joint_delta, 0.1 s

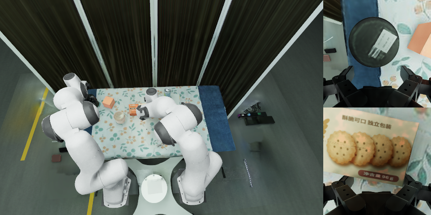R joints 44 28 -15 -126 14 152 -41, 491 6 23, 0 0 -100, 24 -97 0, 85. L joints 21 25 3 -113 -2 137 -19, 555 498 95, -2 -2 -100, 0 -100 2, 85. Camera -106 -23 1238, 47 -3 -88, -3 -100 2

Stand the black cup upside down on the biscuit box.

R500499500500500500500500 L496545498550501508490500
